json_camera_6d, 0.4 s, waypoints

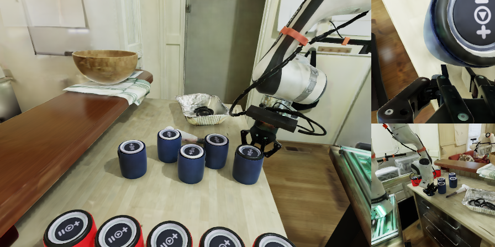R 223 123 677, -29 93 23, -84 -37 40, 23. Camera 440, 4 -89 -45
{"arm": {"position": [0.223, 0.123, 0.677], "rotation": [-0.460, 0.079, -0.884, -0.838, -0.367, 0.404], "gripper": 0.023}}

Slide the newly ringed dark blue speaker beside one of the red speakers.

{"arm": {"position": [0.198, 0.143, 0.647], "rotation": [-0.450, 0.098, -0.887, -0.846, -0.364, 0.389], "gripper": 0.022}}
